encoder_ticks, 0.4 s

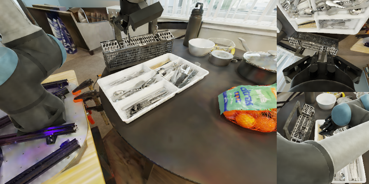R joints -217 -103 125 -93 -51 43, 415 48 255, 18 65 -74, -97 2 -22, 28. Camera 206 -394 382, 33 63 -70, 87 -49 -3
-424,877,3469,989,1468,2532,28

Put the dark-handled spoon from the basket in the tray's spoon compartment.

-385,980,3584,806,1672,2727,28
